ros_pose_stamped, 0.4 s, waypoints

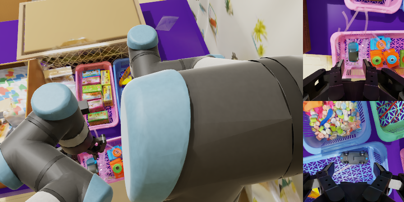R 483 -28 51, 0 0 -100, -99 16 0, 77. L 281 151 106, 0 0 -100, 18 -98 0, 37. Camera -2 -3 806, 54 -5 -84, -10 -99 0
right_pose: {position: {x: 0.4833, y: -0.0283, z: 0.0514}, orientation: {x: -0.647, y: 0.763, z: -0.002, w: 0.001}}
right_gripper: {position: 0.0774}
left_pose: {position: {x: 0.2806, y: 0.1513, z: 0.1057}, orientation: {x: -0.996, y: -0.089, z: 0.001, w: 0.000}}
left_gripper: {position: 0.0373}

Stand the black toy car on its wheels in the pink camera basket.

right_pose: {position: {x: 0.4837, y: -0.0303, z: 0.0232}, orientation: {x: -0.646, y: 0.763, z: -0.001, w: 0.000}}
right_gripper: {position: 0.0775}
left_pose: {position: {x: 0.2807, y: 0.1512, z: 0.1058}, orientation: {x: -0.996, y: -0.089, z: 0.000, w: 0.000}}
left_gripper: {position: 0.0375}
